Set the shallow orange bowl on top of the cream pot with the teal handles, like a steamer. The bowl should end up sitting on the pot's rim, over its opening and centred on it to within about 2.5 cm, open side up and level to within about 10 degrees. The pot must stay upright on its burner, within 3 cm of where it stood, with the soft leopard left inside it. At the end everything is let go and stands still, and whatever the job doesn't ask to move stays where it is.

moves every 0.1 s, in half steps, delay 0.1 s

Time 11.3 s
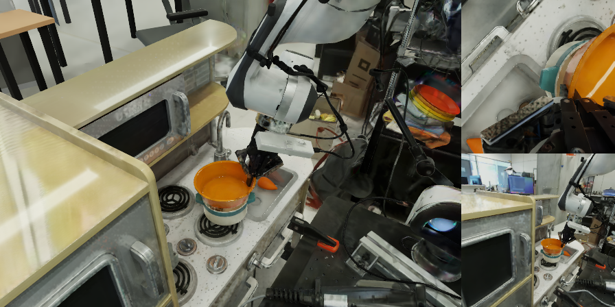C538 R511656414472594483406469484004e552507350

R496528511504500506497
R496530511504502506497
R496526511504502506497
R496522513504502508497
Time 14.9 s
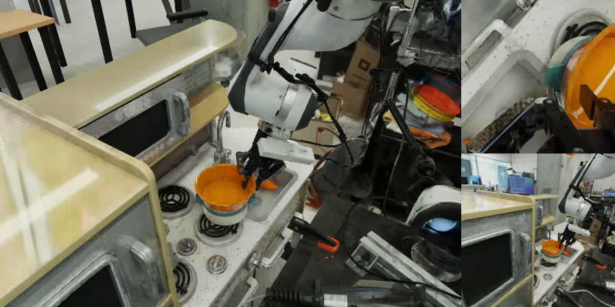C538 R511659416469594485407466483032e553508352

R513388498501500498517
R508380490501500498529
R502384482501500498520
R501422479499500497512
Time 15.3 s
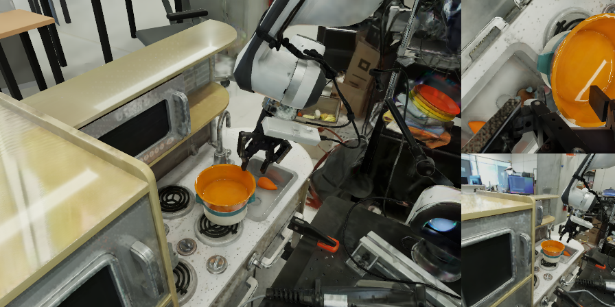C538 R512643418468594485408465483061e556501347

R502458480
R505488485
R508504490
R506508494
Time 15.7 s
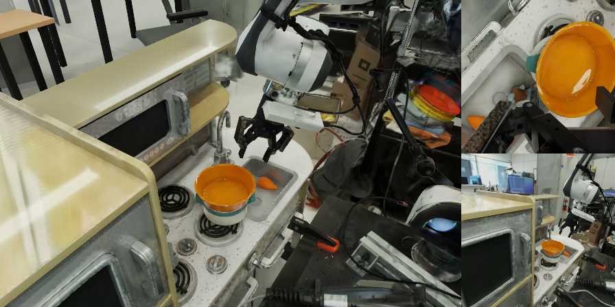C538 R512637416467593485408465483064e558495343

R503506497
hold
hold
hold
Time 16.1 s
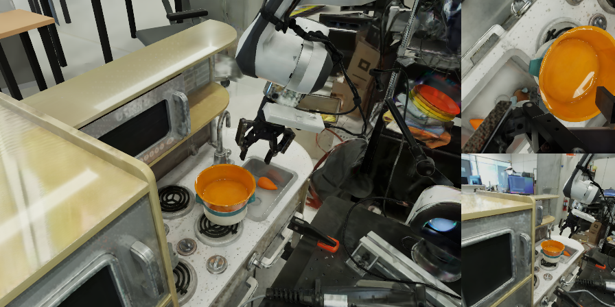C538 R512638415469594484407466483064e557495343

R501500504
R501500504
R501500504
R499500504
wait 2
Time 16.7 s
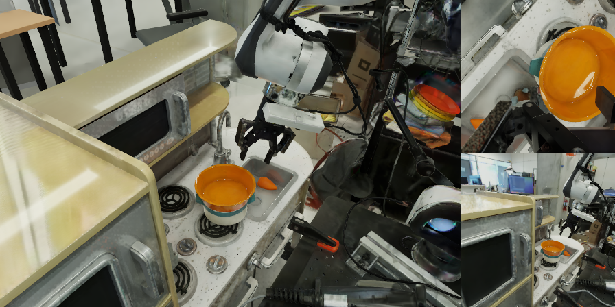C538 R512638415469594484407467483064e557495343

hold
hold
hold
hold
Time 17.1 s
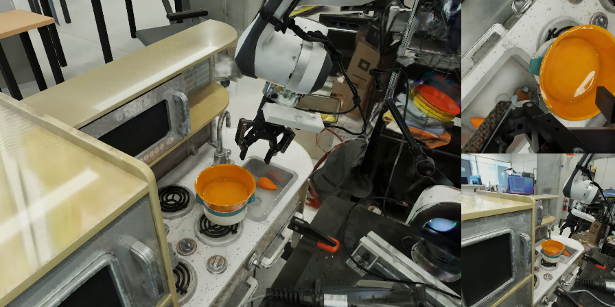C538 R512638415469594485407467483064e557495343

hold
hold
hold
hold
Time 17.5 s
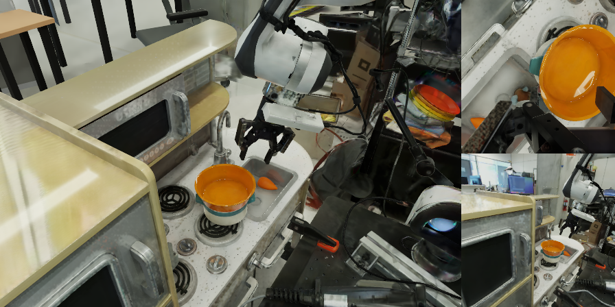C538 R512638415469594485407467483064e557495343

hold
hold
hold
hold
